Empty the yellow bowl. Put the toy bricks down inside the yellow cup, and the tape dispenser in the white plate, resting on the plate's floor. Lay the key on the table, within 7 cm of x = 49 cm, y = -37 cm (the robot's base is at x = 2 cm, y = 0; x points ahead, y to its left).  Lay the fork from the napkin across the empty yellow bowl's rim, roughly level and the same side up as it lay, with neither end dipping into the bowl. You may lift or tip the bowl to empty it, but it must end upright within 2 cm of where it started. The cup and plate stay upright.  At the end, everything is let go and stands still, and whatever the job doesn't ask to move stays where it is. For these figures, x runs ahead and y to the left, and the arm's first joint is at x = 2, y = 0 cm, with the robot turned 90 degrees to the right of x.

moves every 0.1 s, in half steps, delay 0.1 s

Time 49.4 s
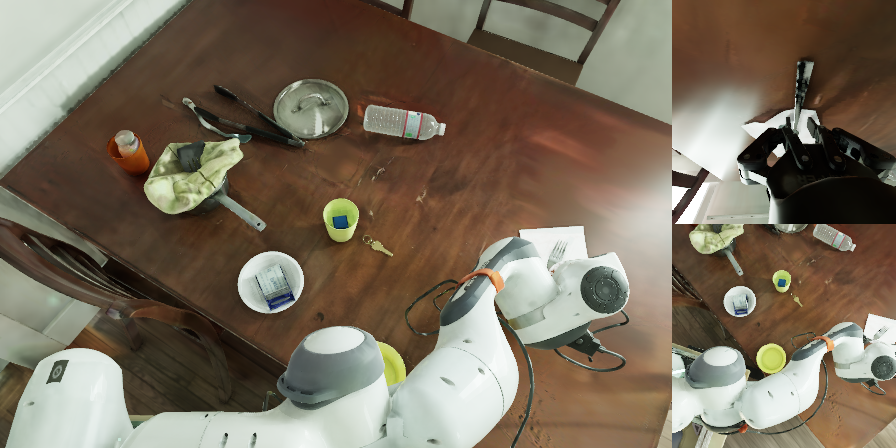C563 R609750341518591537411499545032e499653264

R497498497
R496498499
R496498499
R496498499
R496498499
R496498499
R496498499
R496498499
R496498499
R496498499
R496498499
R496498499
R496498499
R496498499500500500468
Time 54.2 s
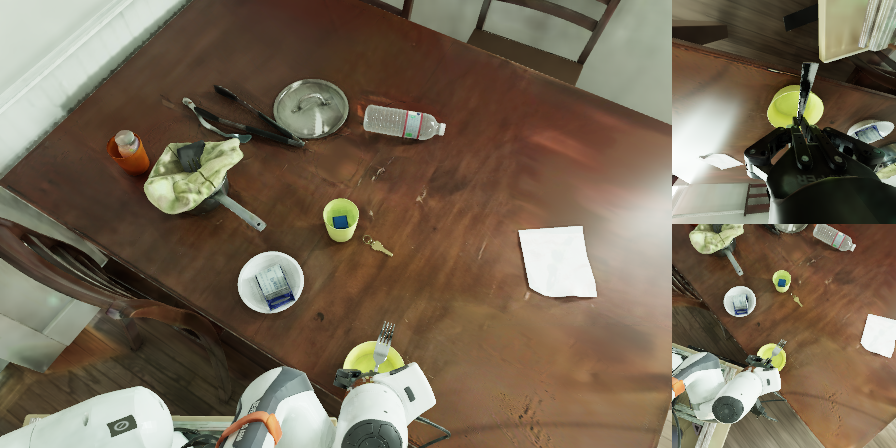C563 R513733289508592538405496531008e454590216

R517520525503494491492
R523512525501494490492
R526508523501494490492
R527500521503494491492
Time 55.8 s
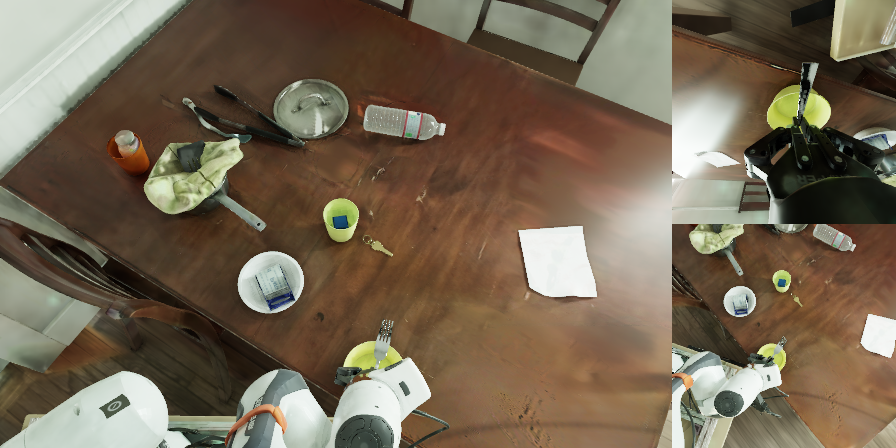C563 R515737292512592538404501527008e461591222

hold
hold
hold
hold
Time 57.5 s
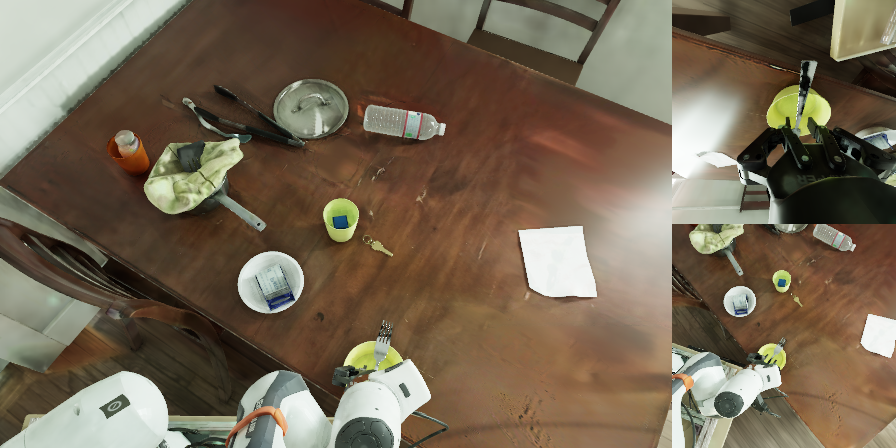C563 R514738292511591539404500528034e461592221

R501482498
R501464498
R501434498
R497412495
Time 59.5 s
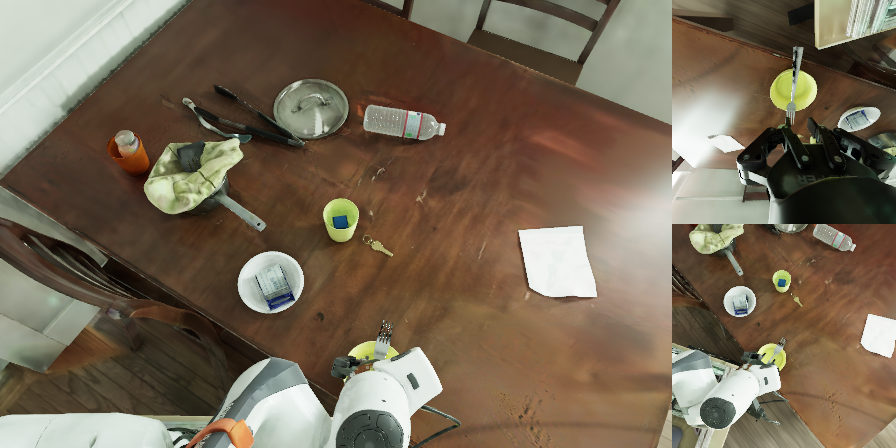C563 R514716292511591539404499528034e438588208

hold
hold
hold
hold
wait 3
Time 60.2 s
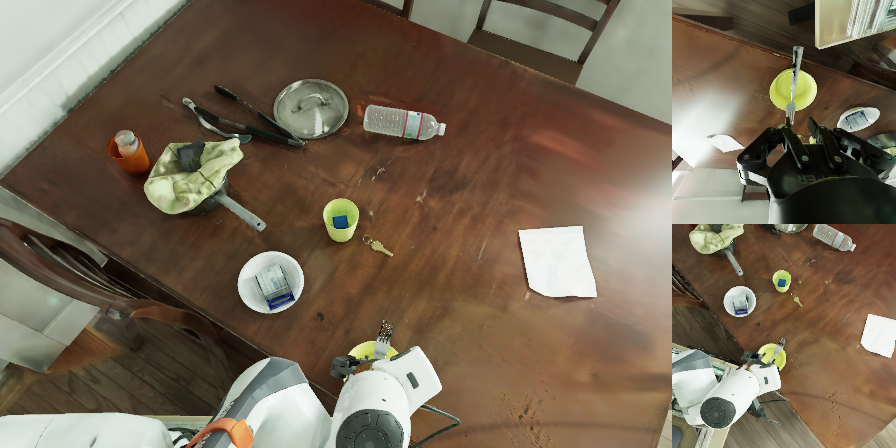C563 R514716292511591539404499527034e438588208

hold
hold
hold
hold
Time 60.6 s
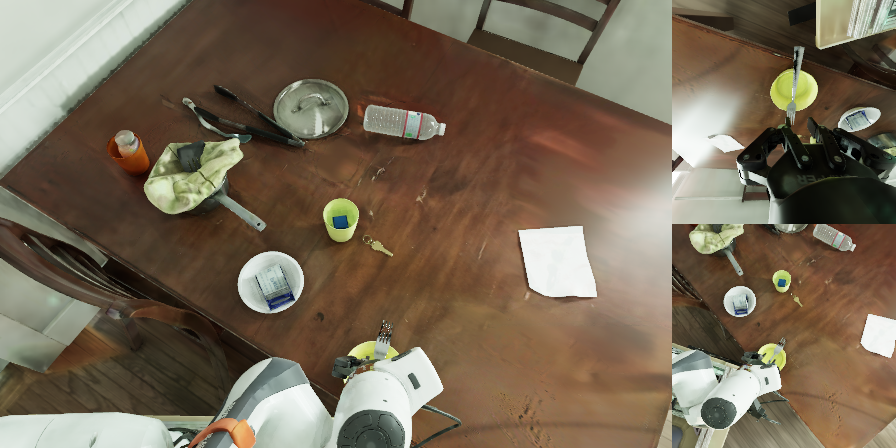C563 R514717292511591539404499528034e438588208

done
